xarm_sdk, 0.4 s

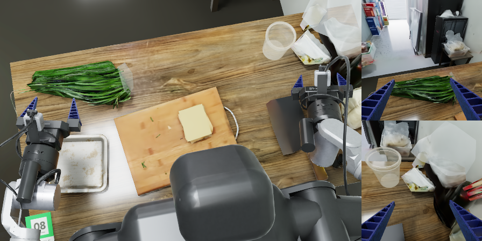R 384 -450 150, 81 -29 -51, -20 -95 22, 103. L 435 323 246, 93 -25 -26, -24 -97 4, 103. Camera 41 47 1444, 22 -4 -97, -20 -98 0
right.set_servo_cartesian([384.0, -449.6, 150.0, 157.0, -56.3, 7.3])
right.set_gripper_position(850)
left.set_servo_cartesian([435.3, 322.6, 245.9, 170.3, -74.6, -4.7])
left.set_gripper_position(850)

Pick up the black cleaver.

right.set_servo_cartesian([344.0, -449.6, 125.7, 157.1, -57.9, 11.4])
